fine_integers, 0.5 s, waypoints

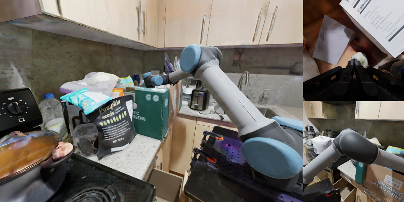R 715 -300 504, -20 -20 -96, 22 94 -24, 1. Camera 220 575 885, 50 -81 -31, -85 -53 1
71509,-29974,50433,-3650,-29231,3379,123

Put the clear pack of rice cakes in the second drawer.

71531,-30089,50458,-3653,-29281,3396,29
